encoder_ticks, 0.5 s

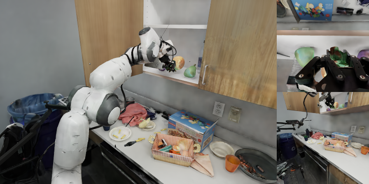R joints -20 14 36 -69 -22 124 16, 757 90 560, 70 -3 -72, -1 100 -5, 41. Camera -94 -522 834, 62 68 -39, 74 -68 0
1817,2207,2459,1265,1796,3454,2227,41

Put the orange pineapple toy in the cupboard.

1877,2340,2456,1403,1739,3430,2242,71
